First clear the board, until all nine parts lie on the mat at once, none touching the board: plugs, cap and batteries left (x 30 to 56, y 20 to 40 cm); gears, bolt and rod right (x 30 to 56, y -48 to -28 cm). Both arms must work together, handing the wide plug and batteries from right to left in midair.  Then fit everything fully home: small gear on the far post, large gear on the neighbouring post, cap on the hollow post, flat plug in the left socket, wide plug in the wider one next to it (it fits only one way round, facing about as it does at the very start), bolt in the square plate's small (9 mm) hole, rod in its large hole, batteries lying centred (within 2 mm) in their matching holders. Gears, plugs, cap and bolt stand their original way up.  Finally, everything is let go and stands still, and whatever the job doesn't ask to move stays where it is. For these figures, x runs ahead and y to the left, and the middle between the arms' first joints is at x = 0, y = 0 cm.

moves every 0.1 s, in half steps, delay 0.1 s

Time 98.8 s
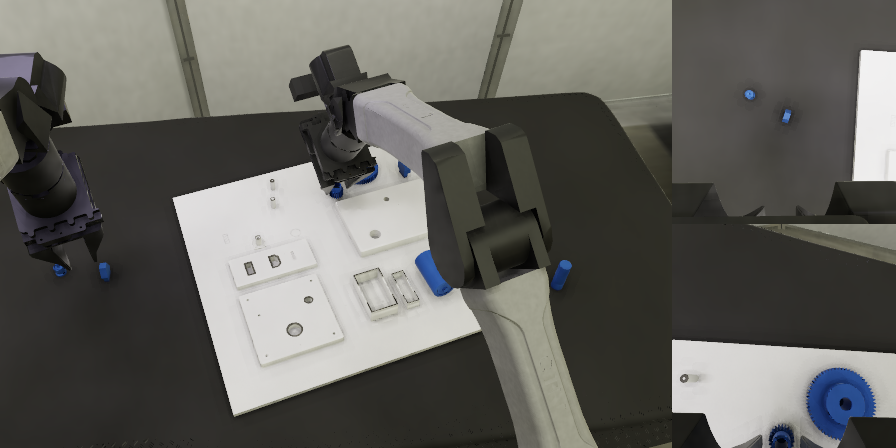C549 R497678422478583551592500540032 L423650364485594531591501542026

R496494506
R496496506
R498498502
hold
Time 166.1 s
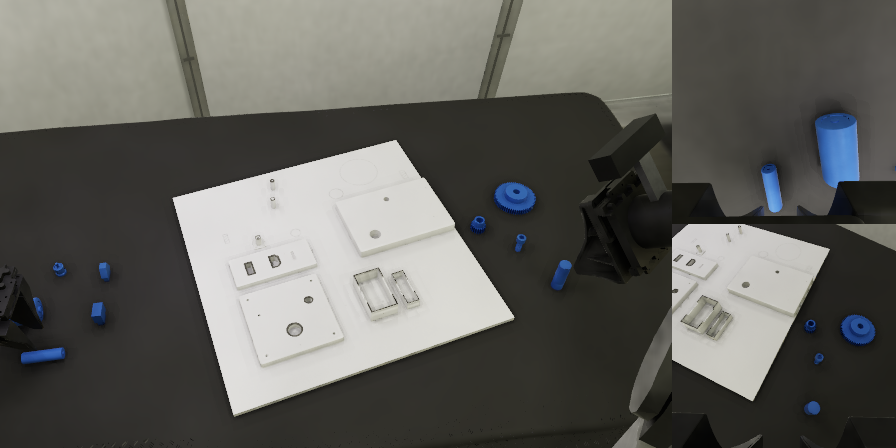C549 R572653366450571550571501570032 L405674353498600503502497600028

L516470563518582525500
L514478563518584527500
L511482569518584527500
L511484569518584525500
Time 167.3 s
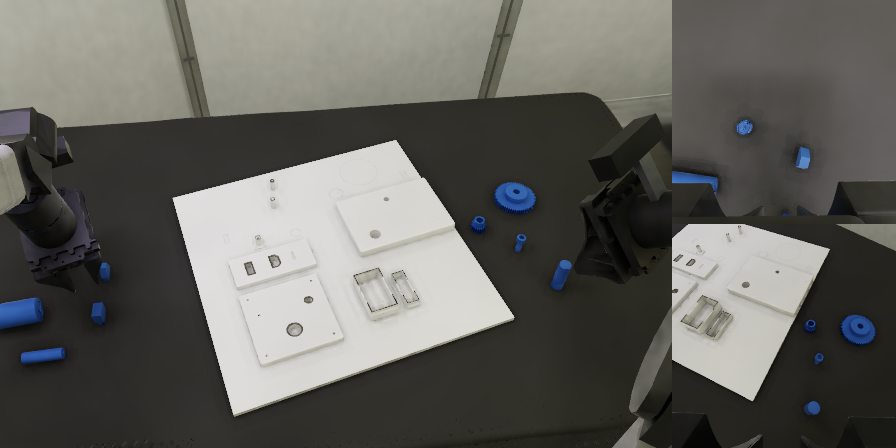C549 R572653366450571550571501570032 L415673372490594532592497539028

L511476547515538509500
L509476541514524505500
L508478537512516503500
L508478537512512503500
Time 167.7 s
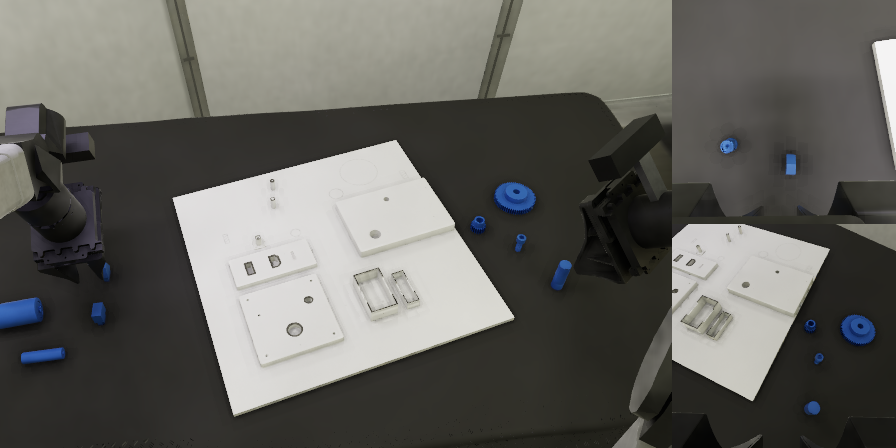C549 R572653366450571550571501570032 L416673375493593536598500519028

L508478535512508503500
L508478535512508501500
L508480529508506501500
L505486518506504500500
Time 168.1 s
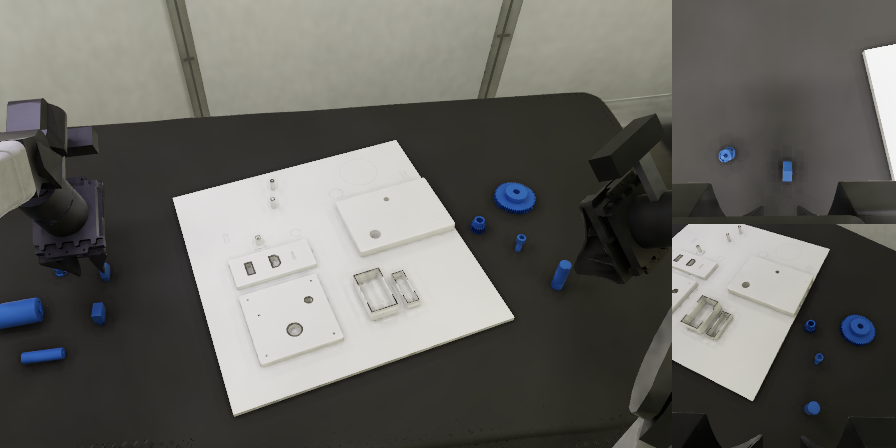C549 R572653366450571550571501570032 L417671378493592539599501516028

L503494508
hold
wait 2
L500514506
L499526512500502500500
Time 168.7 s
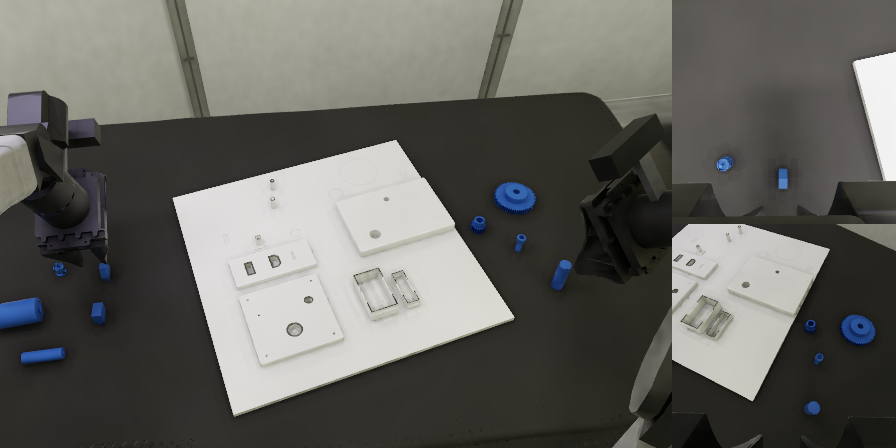C549 R572653366450571550571501570032 L417670380494591541599500515028

L499526508
L502528504
L502524506
L500524506
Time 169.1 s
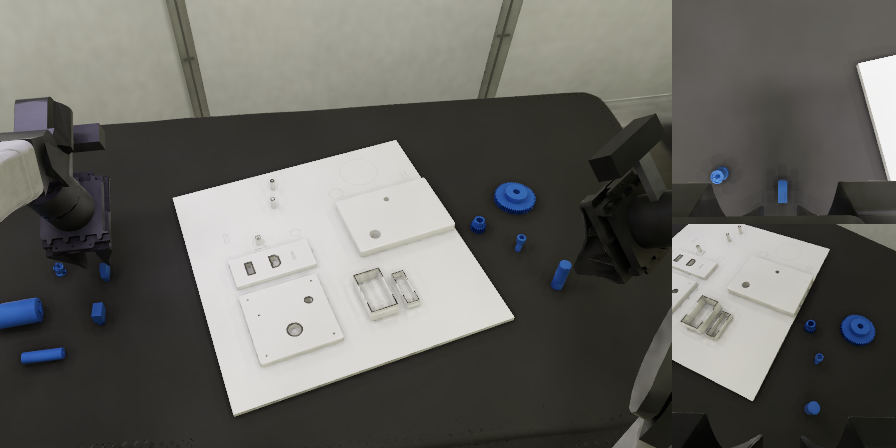C549 R572653366450571550571501570032 L417674382494591542599501514028

L500524504496502500500
L500518500
L500514504
L499510508
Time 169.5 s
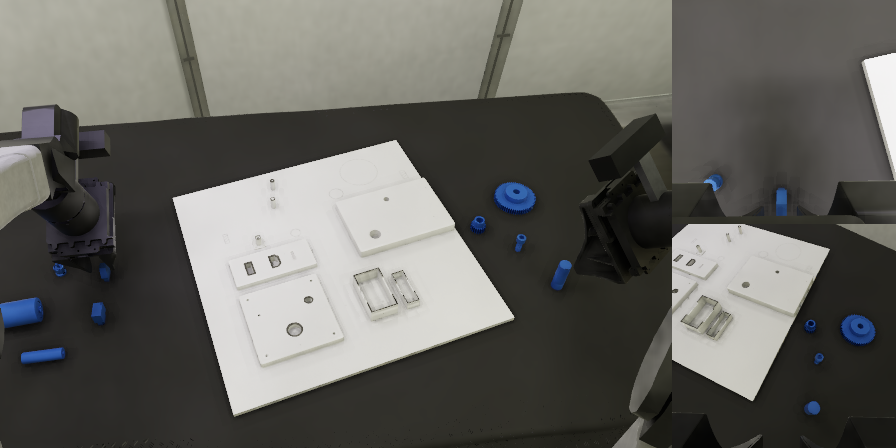C549 R572653366450571550571501570032 L417677383494591540599501513028

L499512510
L499512508502502500500
L500508506
L502504502
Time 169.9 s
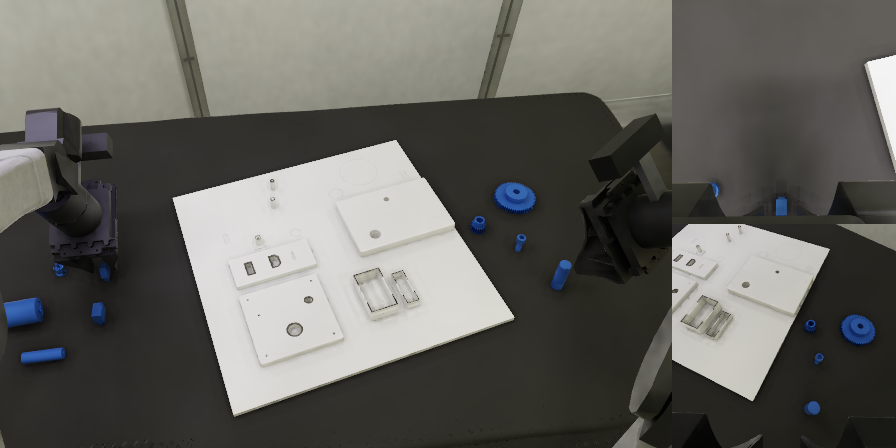C549 R572653366450571550571501570032 L417679384494591541599501513028

L500504496
L500504496
L500504496
L500504496
L500504496
L500504496
L500504496
L500504496
L500504496
L500504496
L500504496
L500504496498500500472
L500504496498500500472
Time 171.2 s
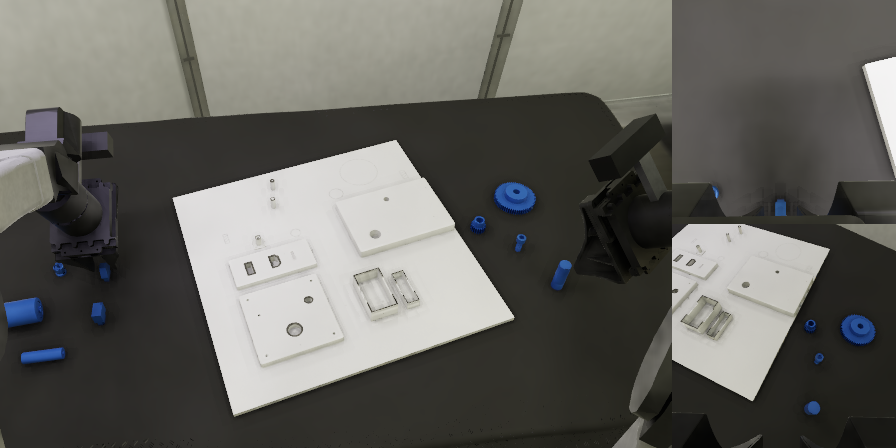C549 R572653366450571550571501570032 L417679385494591542599501512021

L500504498498500500487
L500504496498500500494
L500504498498500500494
L500504498498500500494
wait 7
L505468508506498500494
L513432519512498501494
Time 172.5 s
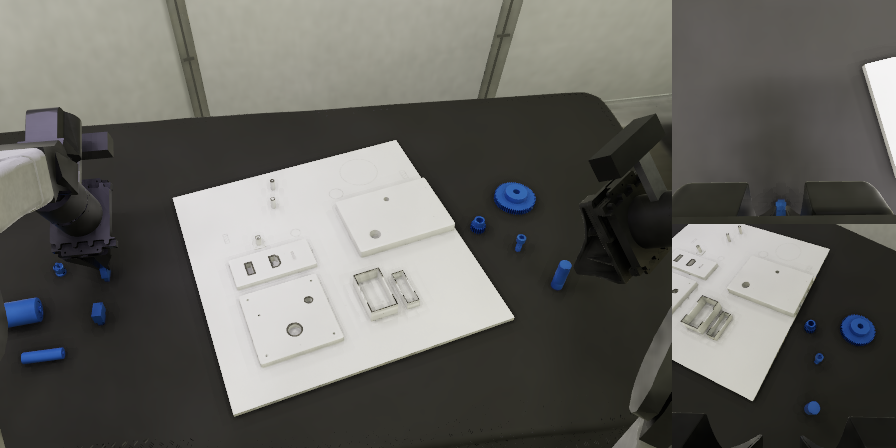C549 R572653366450571550571501570032 L417679385495591542599500512007

L555410522512492501494
L594390530516486499494
L634398529516478499494
L651416520516470497494
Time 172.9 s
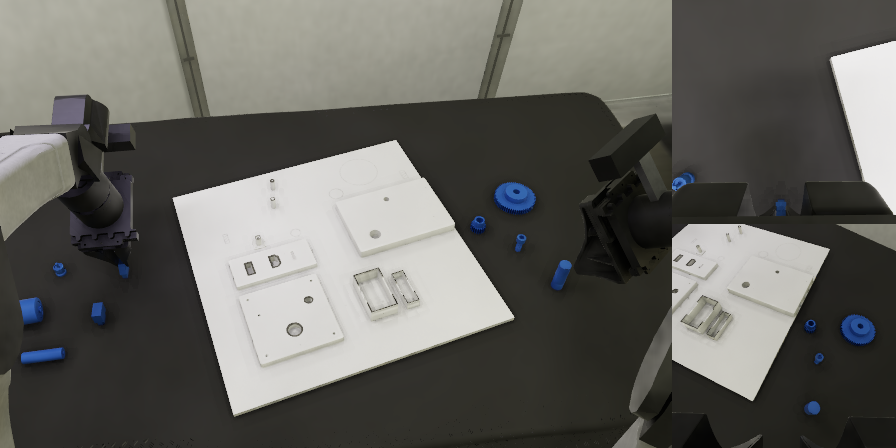C549 R572653366450571550571501570032 L428675384495593537599501511007

L649440514516462499494
L642462512516458499494
L615488516516460499494
L593512516512462499494
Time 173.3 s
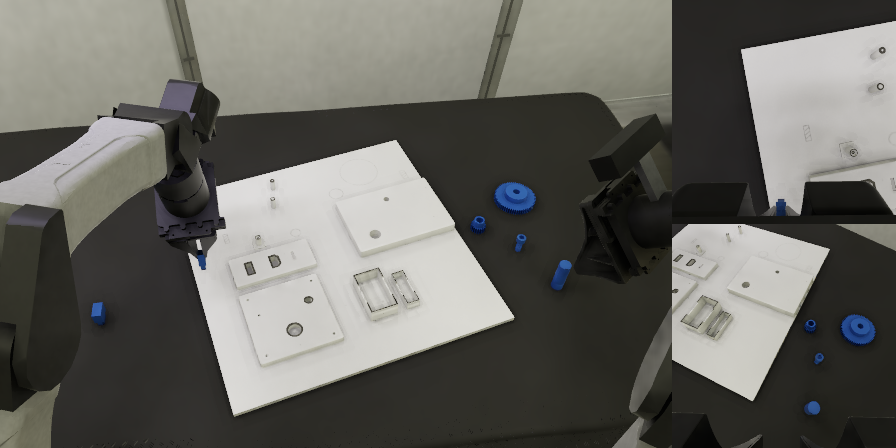C549 R572653366450571550571501570032 L456670383492592538598501519007

L559516518512468499494
L539508523514472499494
L518488525514478497494
L512488523512486497494
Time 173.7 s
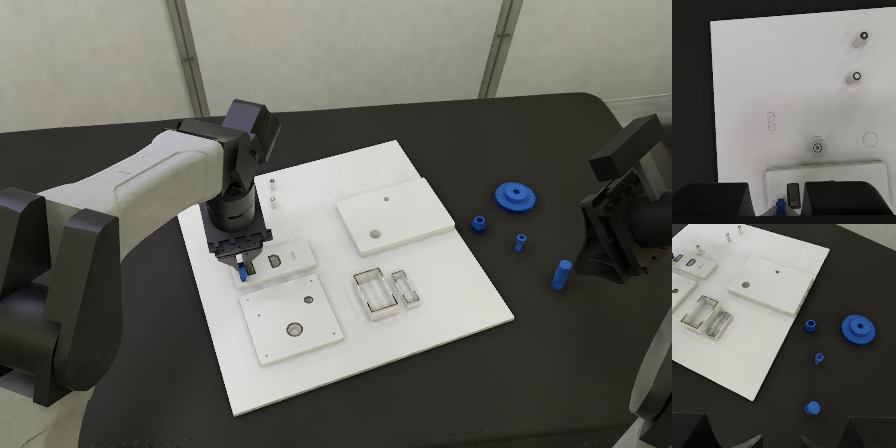C549 R572653366450571550571501570032 L466675382486592537595503530007

L509488521510490495494
L507488519508492495494
L507488519508492497494
L507488519508494497494
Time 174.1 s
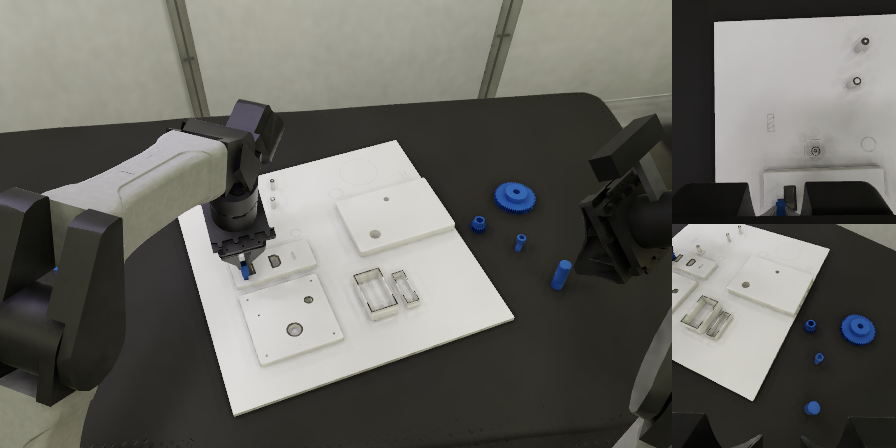C549 R572653366450571550571501570032 L466676382485592537595503532007

L505488514508496497494
L503490510506498498494
L502490504
L500490502
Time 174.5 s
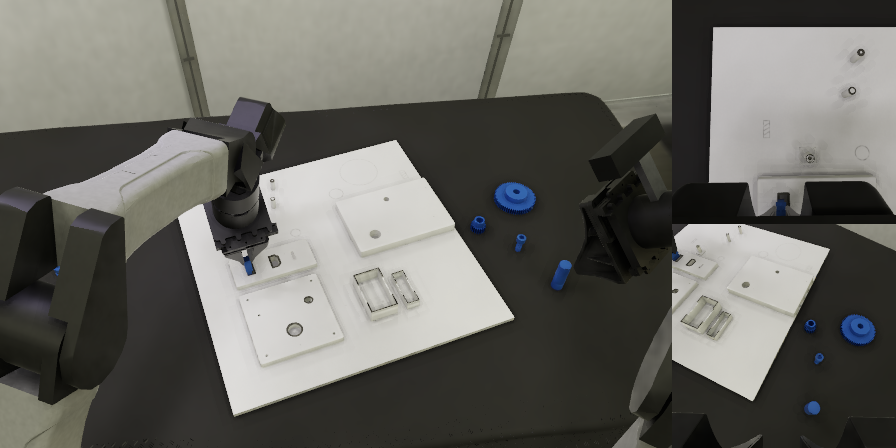C549 R572653366450571550571501570032 L467675384485591539594500535007

L500490502
L498490502
L498490502
L500492502
L500492502
L500492502
L500492502
L500492502
L500494500
L500494500
L500494500
L500494500
L500494500
L500494500
L500494500
L500494500
L500496500
L500496500
L500498500
L500502502
L502506502
L500510500
L500510500
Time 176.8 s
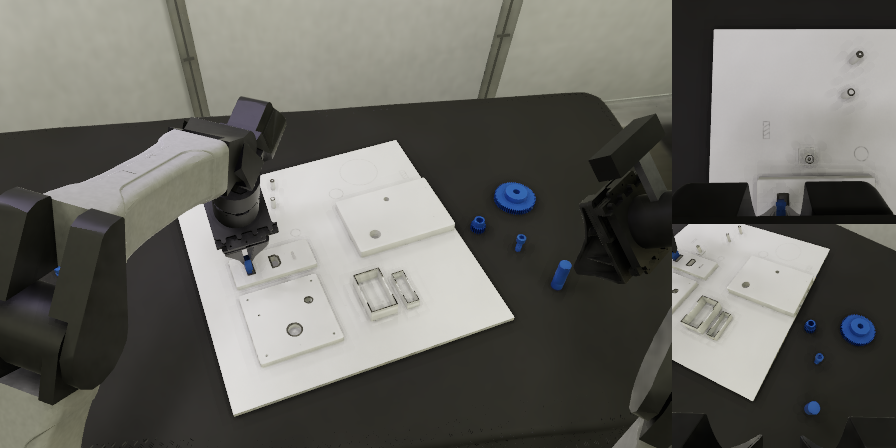C549 R572653366450571550571501570032 L467675385485590540594500535007

L500512498
L498512496
L498512496
L498512496
L498512496
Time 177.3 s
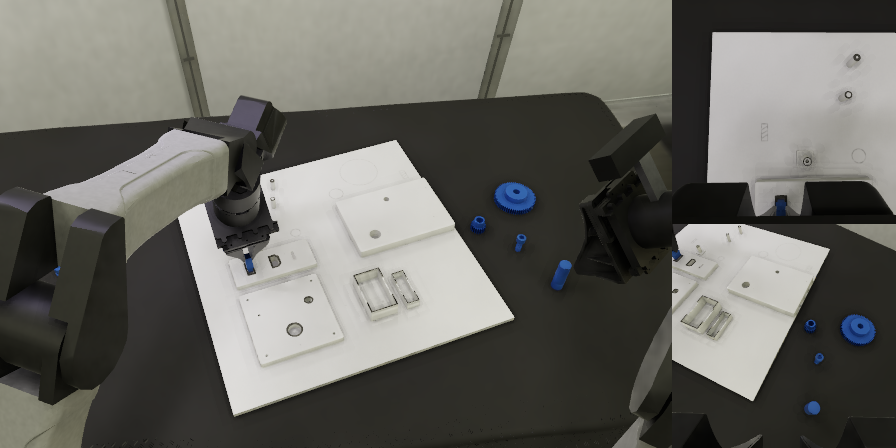C549 R572653366450571550571501570032 L467675385485590541594499535007

L498512494
L499512492
L497512492
L499510492
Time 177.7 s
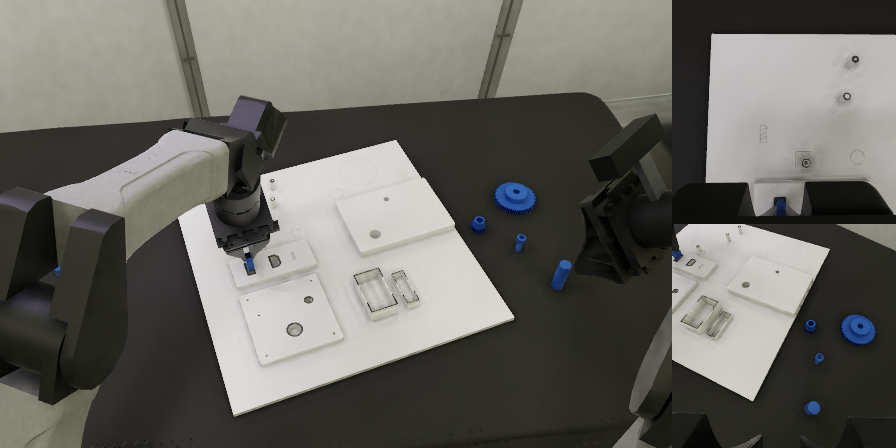C549 R572653366450571550571501570032 L467675386485590541594499535007

L498508496
L500506496
L498504498
hold
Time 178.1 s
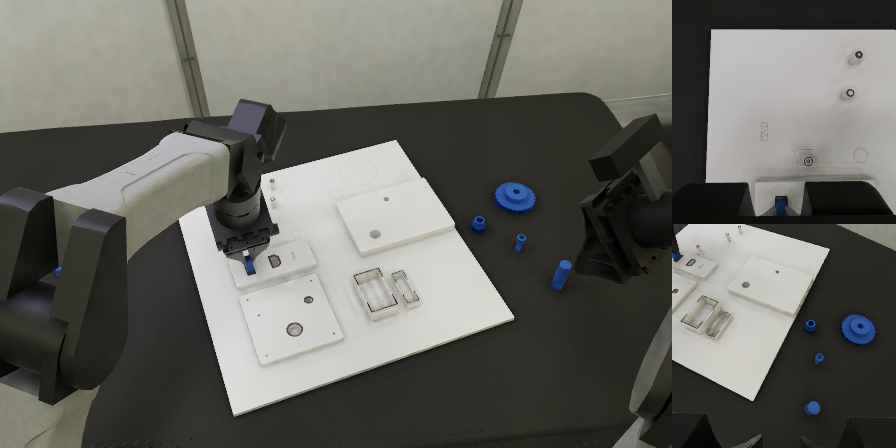C549 R572653366450571550571501570032 L467676385485590541594500535007

hold
L500504500
L500504502
L500506502
L500508502
L500508502
L500508502
L500508502
L500508502
L500508502
L500506502
L500506502
L500506502
L500506502
L500506502
L500506502
L500504502
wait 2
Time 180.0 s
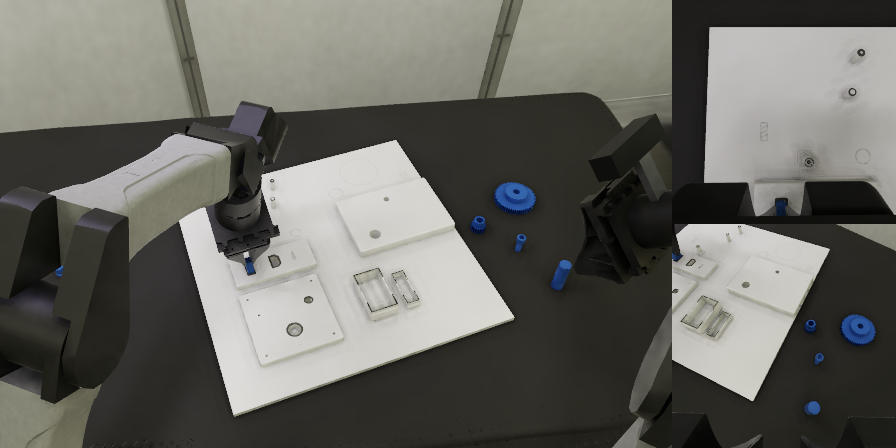C549 R572653366450571550571501570032 L467677385485590540594500535007

hold
L500502502
L500506500
L500510500
L500512500498500500494
L500510498
L500510498
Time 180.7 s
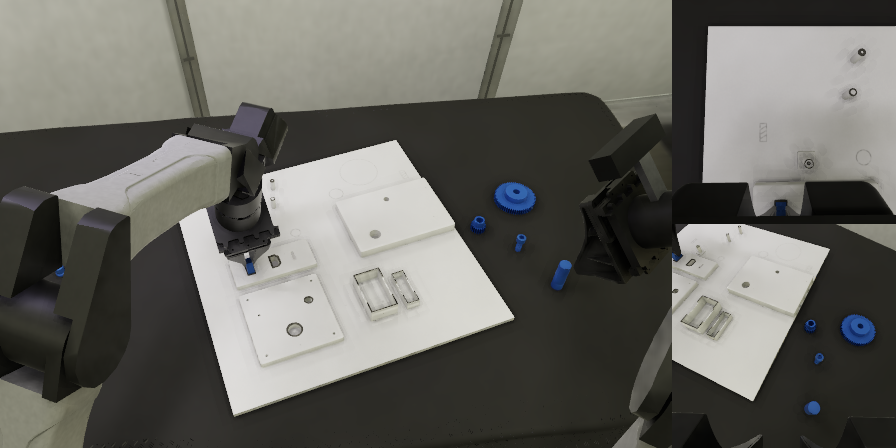C549 R572653366450571550571501570032 L467678385485590540594500535007

L500506500
L500506498
L500506498
L500506498
L500506498
L500506498
L502506498
L500506498
L500506498
L500506498
L502506498
L500504498498500500518
L500502498500500500518
L500502498500500500517
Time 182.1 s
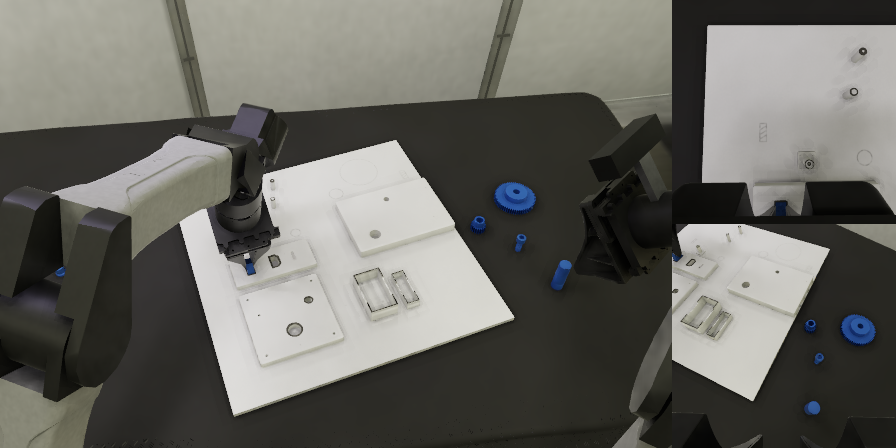C549 R572653366450571550571501570032 L468678385485590540594500535017

L496496498
L496496496
L496496496
L498480500502498500500
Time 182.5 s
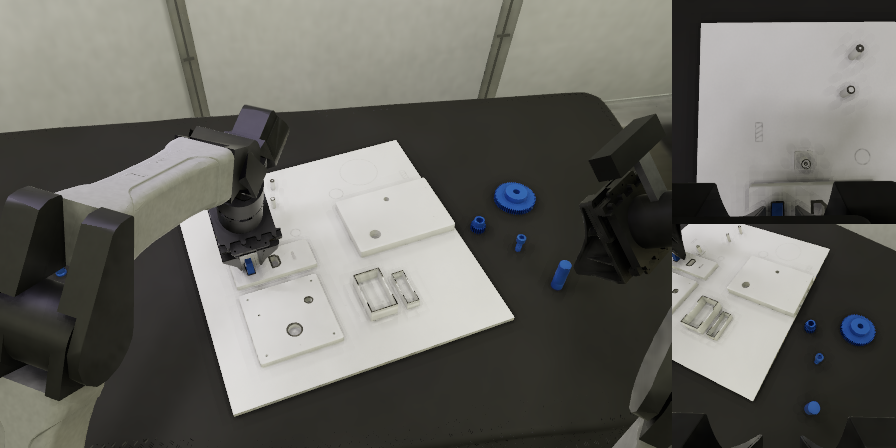C549 R572653366450571550571501570032 L468679385486591540594500534025

L500462502506498498500
L500444502508498499500
L500428500510498497500
L492396497514498495500
L488364499520500493500
L447370484520506493500
L402394465516512497500
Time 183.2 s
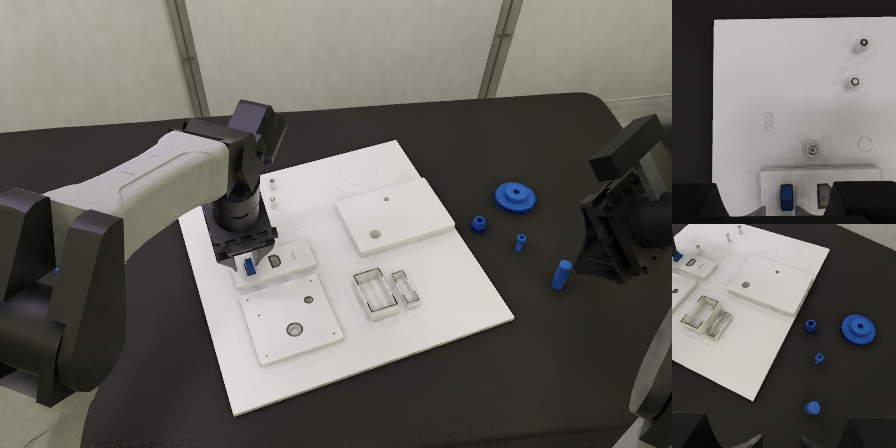C549 R572653366450571550571501570032 L467673382486591539594500534025

L361442444508518501500
L348480436502522504500
L356502430498528504500
L369504429496530504500
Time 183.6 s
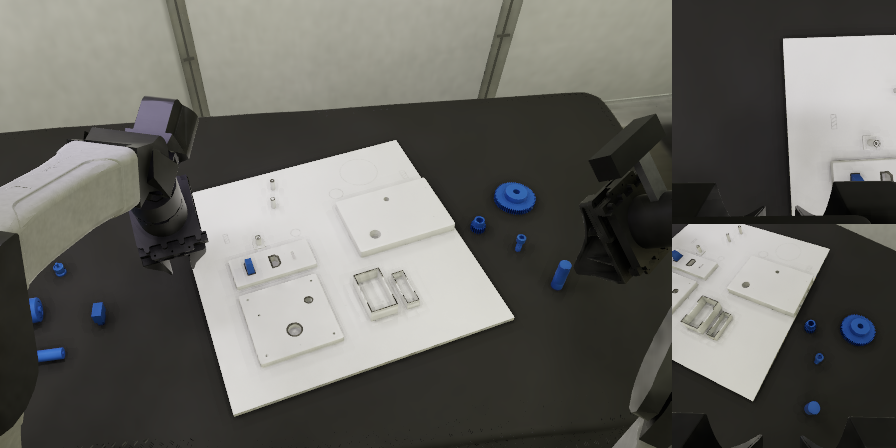C549 R572653366450571550571501570032 L448668375487590542595499531025

L388492442500530502505
L403484453504528500505
L432474471510526501500
L449468479512522501500
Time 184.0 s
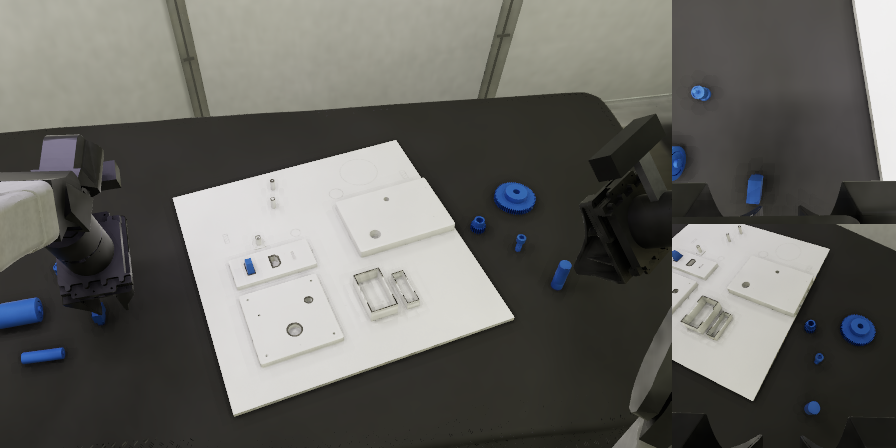C549 R572653366450571550571501570032 L425674363491593536598502521030

L474464492512516501500
L488464501512512501500
L496464506512508501500
L498464506512504501500
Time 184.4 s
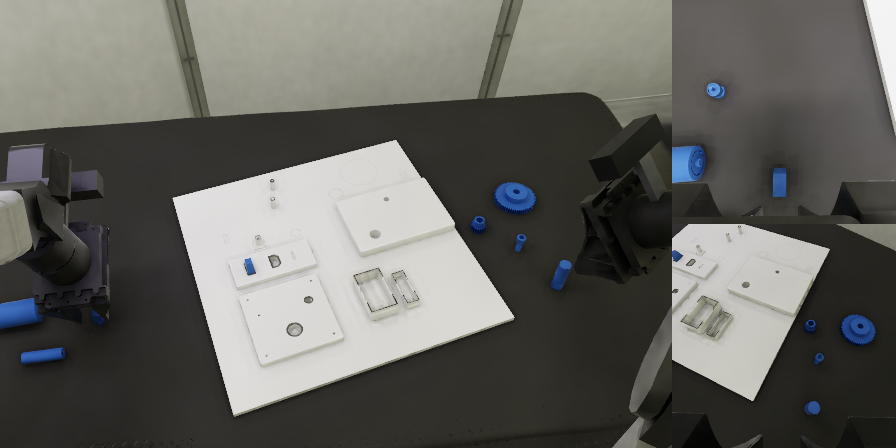C549 R572653366450571549571501570032 L421675361494593536599501514030

L496464506512502501500
L496464506512500501500
L496470506510500501500
L496482502
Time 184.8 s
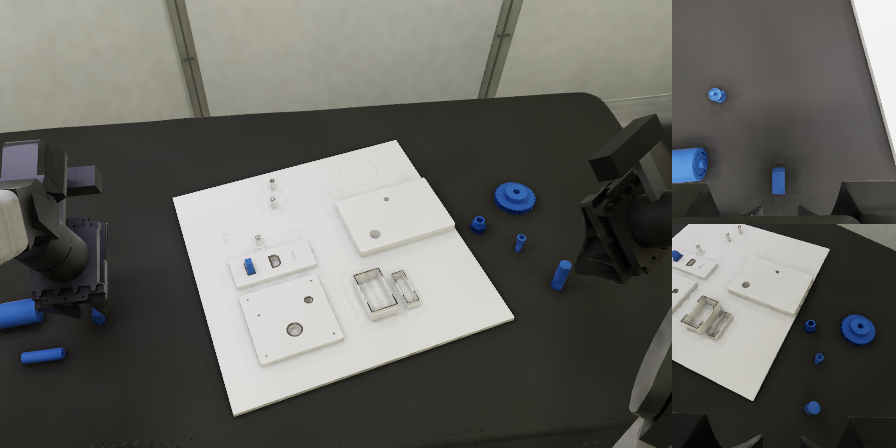C549 R572653366450571549571501570032 L421672361494592539599501513030

L498494500
hold
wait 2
L500512506
L497526512
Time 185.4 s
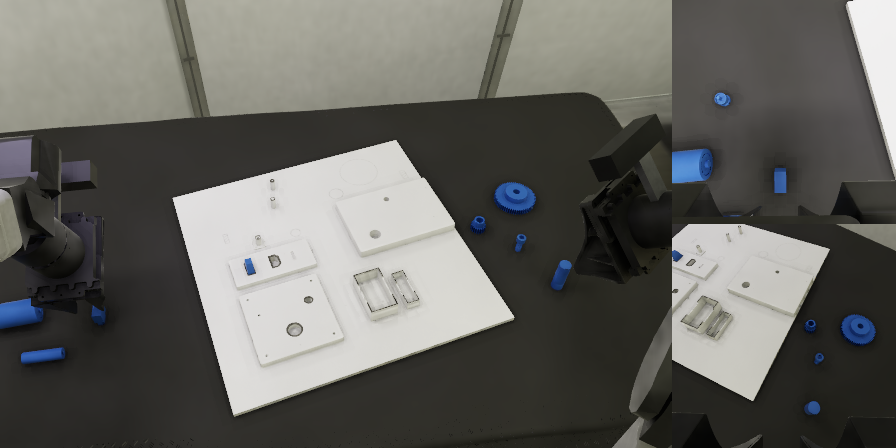C549 R572653366450571549571501570032 L421670362494591541599500513030

L497536514
L499546508494500500500
L500552504490500499500
L500550500490500499500
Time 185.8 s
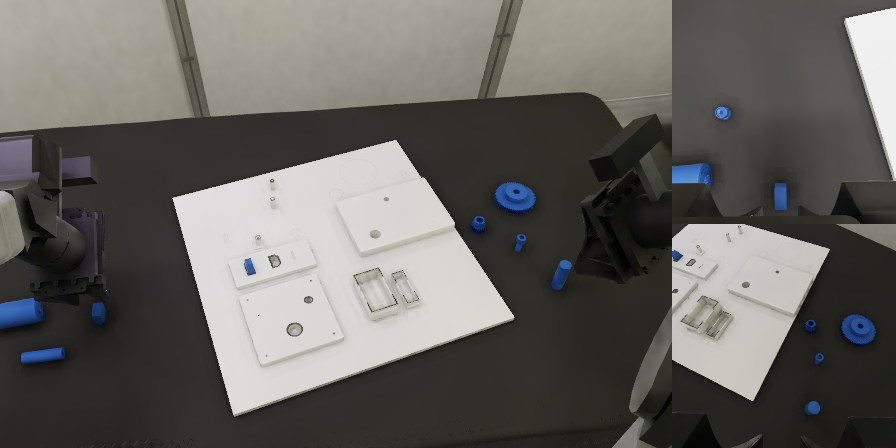C549 R572653366450571549571501570032 L420671365494589545599500513030

L500542498490500499500
L500538498492500499500
L500540500492502499500
L500542502492502499500
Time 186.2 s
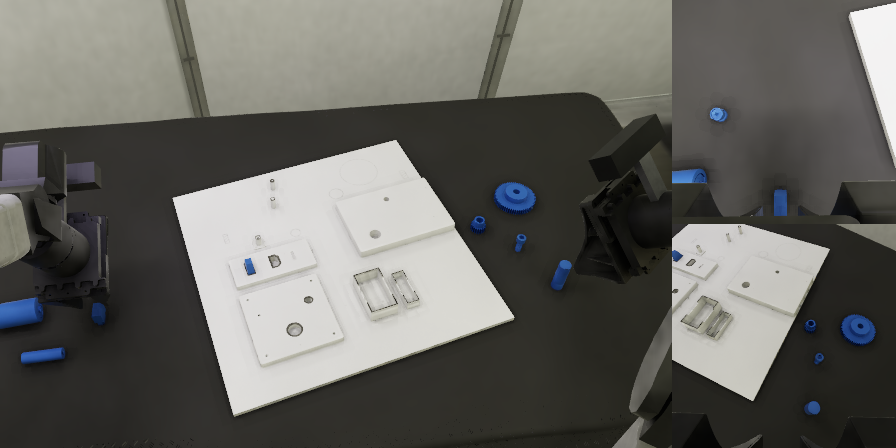C549 R572653366450571549571501570032 L420674366494589545599500513030

L500544498490500499500
L500538496490500497500
L500532494490500497500
L500528494492500499500
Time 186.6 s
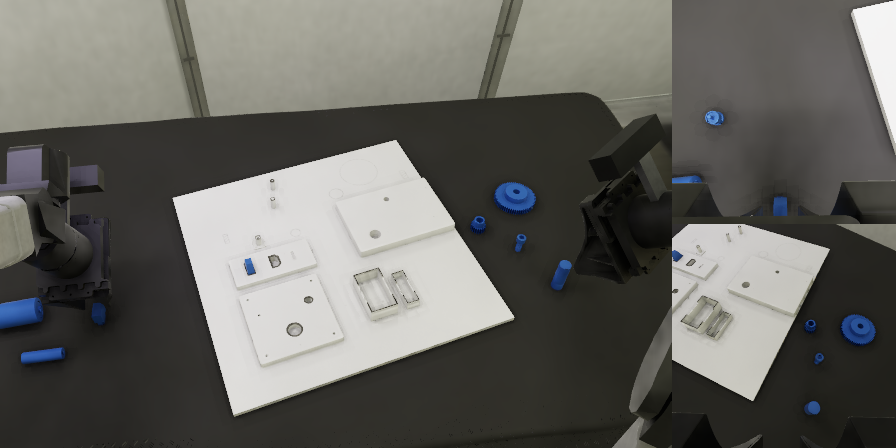C549 R572653366450571549571501570032 L420676367494589544599500513030

L500528496492500499500
L500526494492500499500
L500526494492500499500
L500522496494500500500
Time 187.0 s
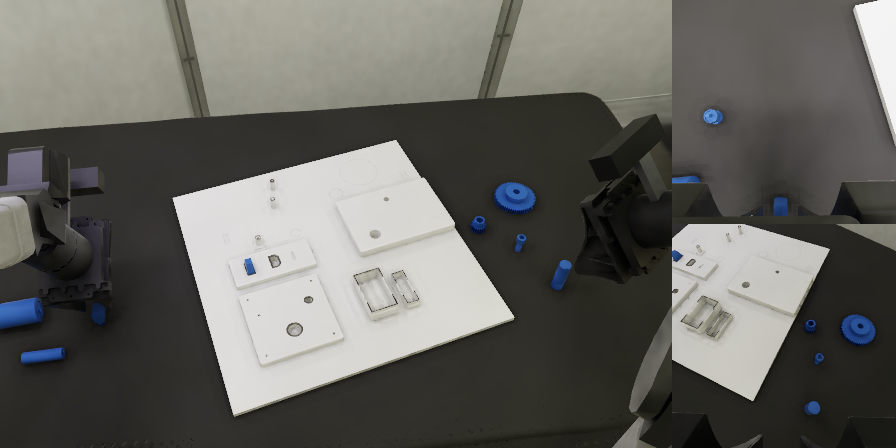C549 R572653366450571549571501570032 L420678366494590543599500513030

L500512498
L500506500
hold
hold
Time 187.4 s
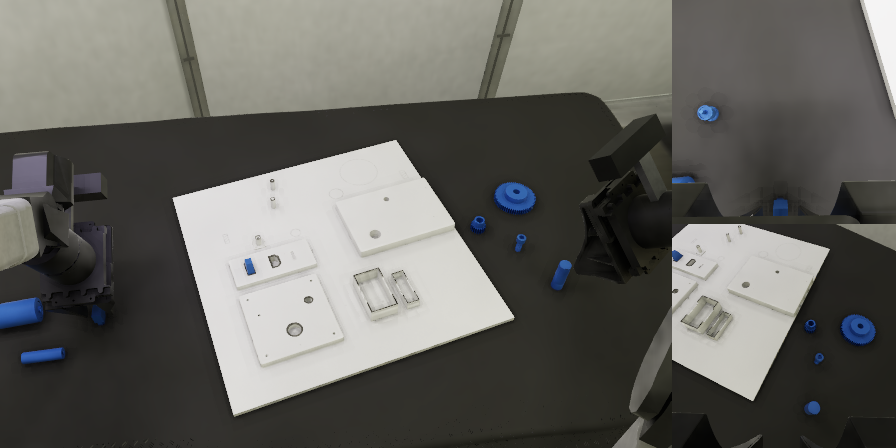C549 R572653366450571549571501570032 L420679366495591541599500513030

L500500500500500500470
L500500500500500500470
L500500500500500500485
L500500500500500500491
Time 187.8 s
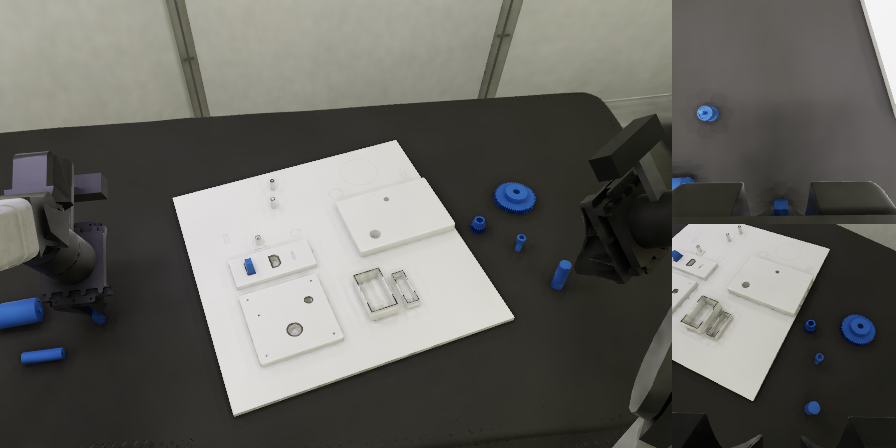C549 R572653366450571549571501570032 L420680366495591541599500513009

L500500500500500500491
L500500500500500500491
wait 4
L505460518508500501491
L507422539518498503491
L544388555518494501491
L575358573522490499491
L625376579518486497491
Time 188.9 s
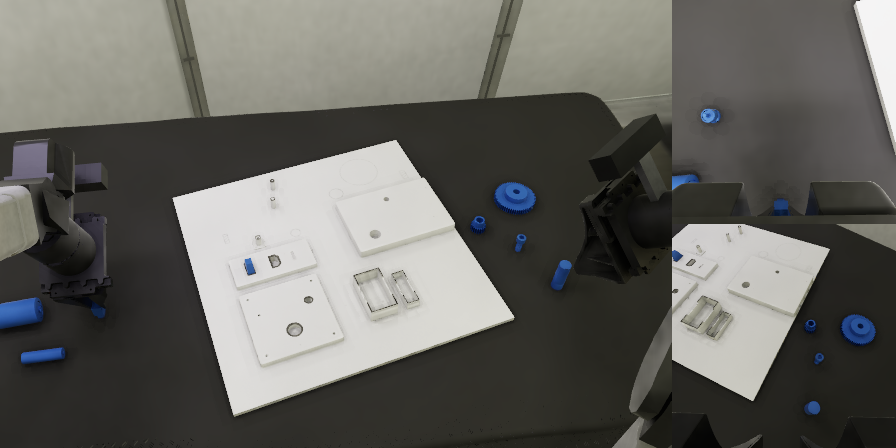C549 R572653366450571549571501570032 L422674368494591541599501513009

L648414570512478495491
L658454567508472495491
L656480567506468494491
L647504556502466496491
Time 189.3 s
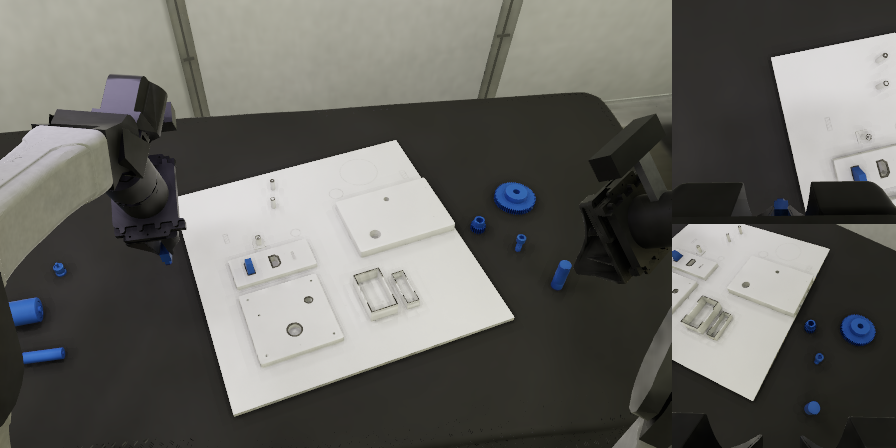C549 R572653366450571549571501570032 L447662379494590544599499516009

L639516548500464498491
L614534536500468498491
L594548532504472498491
L562538526506476500491
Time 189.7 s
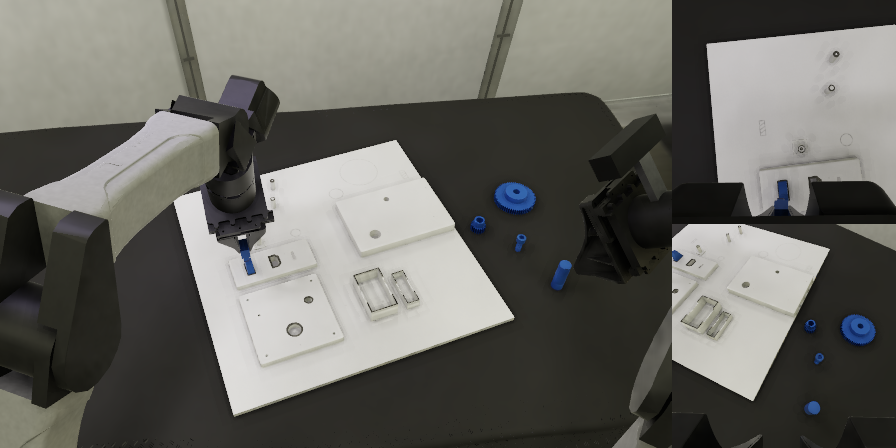C549 R572653366450571549571501570032 L467668384490591539597500525009

L544522527508482499491
L528496526510486499491
L521490519508490497491
L517490515506494498491
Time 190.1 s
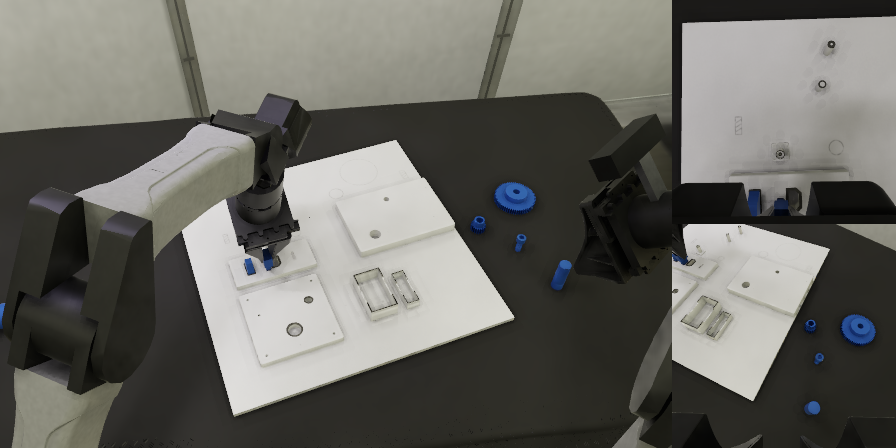C549 R572653366450571549571501570032 L474676386486591538594501533009

L515490511506496498491
L515490511506498498491
L515490509
L515490509
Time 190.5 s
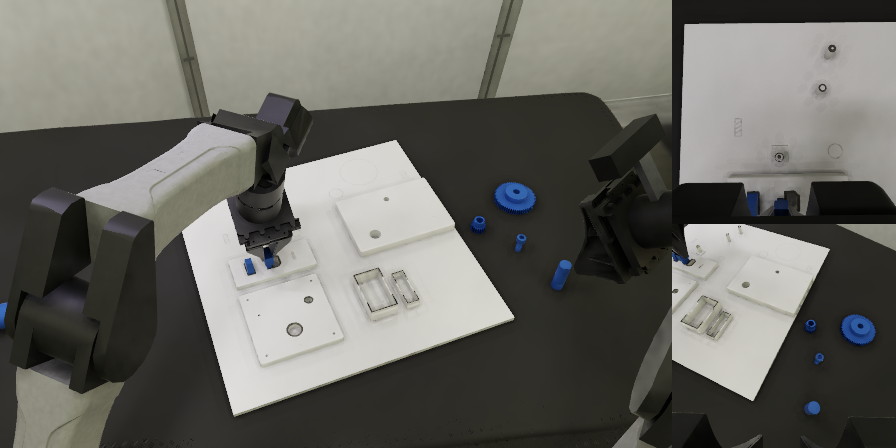C549 R572653366450571549571501570032 L474676387485591538594501535009

L512490507
L506492504
L500494504
L498494504
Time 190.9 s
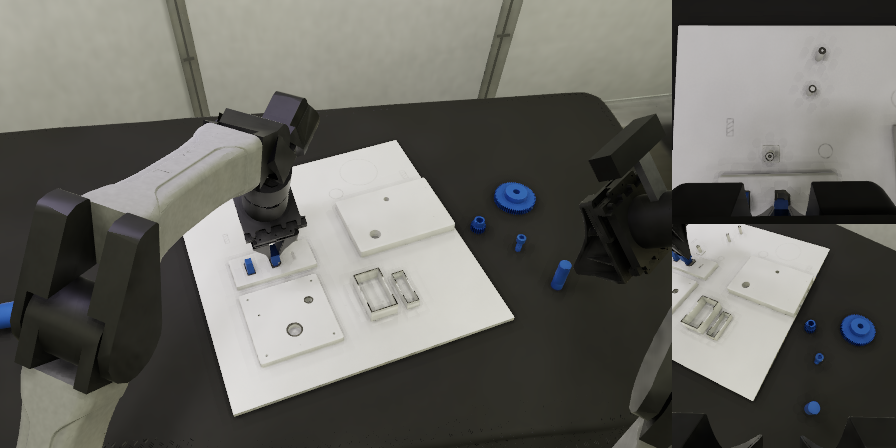C549 R572653366450571549571501570032 L476675387486591540594500535009

L498494502
L498496502
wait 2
L498500502
L496504502
L494506502
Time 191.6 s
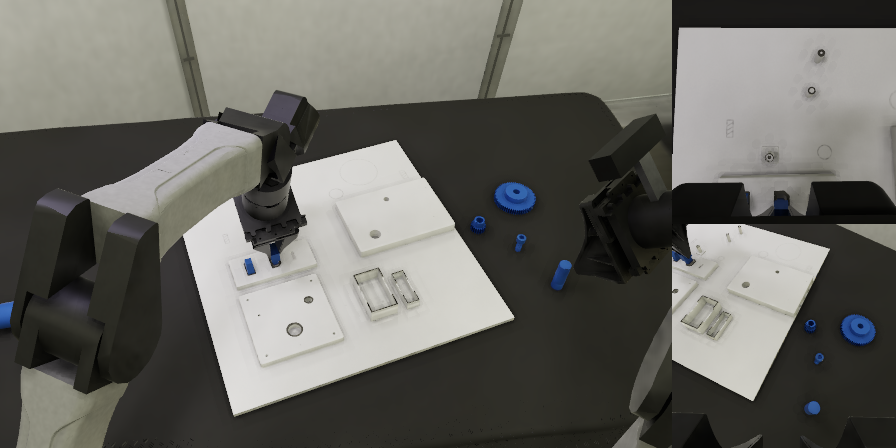C549 R572653366450571549571501570032 L476675388486590540594499535009

L494510498
L494514494496500502491
L495516492494500504491
L495516492494500504491
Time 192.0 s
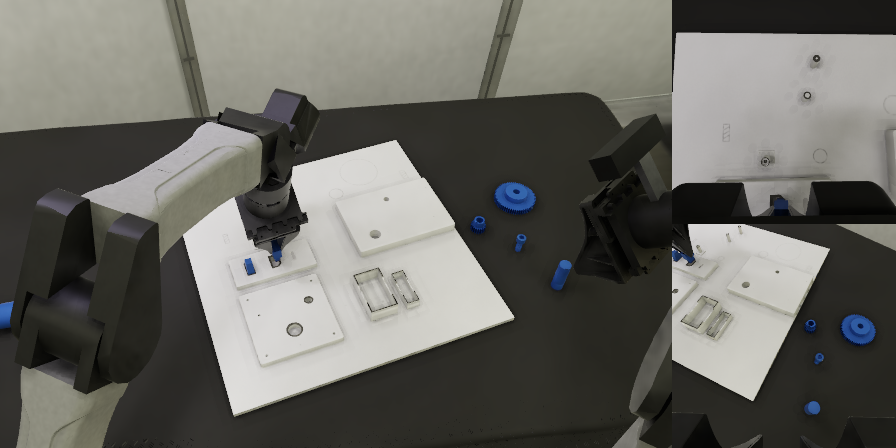C549 R572653366450571549571501570032 L477675389486590542594498535009

L495516492494500502491
L495514492494500502491
L497512492494500502491
L497514492
L496512494
